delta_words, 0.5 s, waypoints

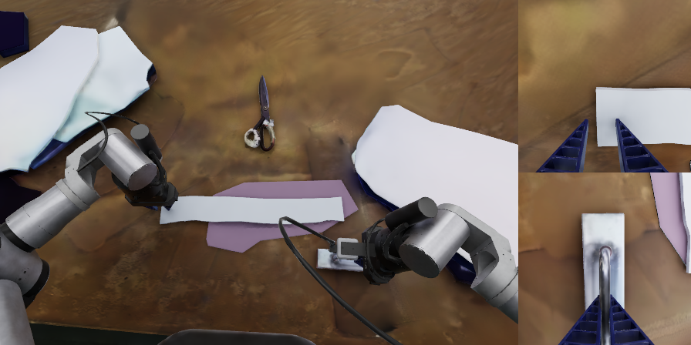R 239 794 121, -26 97 2, 8 0 100, 9. L -262 821 261, 0 100 1, 100 0 2, 31. Camera 840, 0 91 41, 100 0 0

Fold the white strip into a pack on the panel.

R right 0 cw 1 close 9 L down 2 tipaway 0 close 4
